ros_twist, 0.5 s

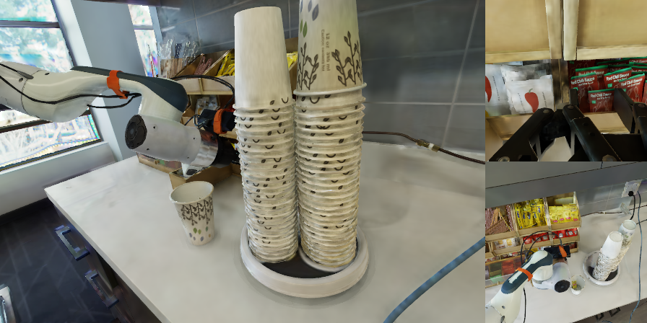R 683 -89 71, 85 -13 -50, -14 -99 1, 42. Camera 201 -502 341, 67 64 -38, 65 -75 -11

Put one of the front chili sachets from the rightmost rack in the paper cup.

twist: {linear: {x: 0.004, y: -0.001, z: -0.001}, angular: {x: 0.00, y: 0.00, z: 0.00}}
gripper: {position: 0.019}
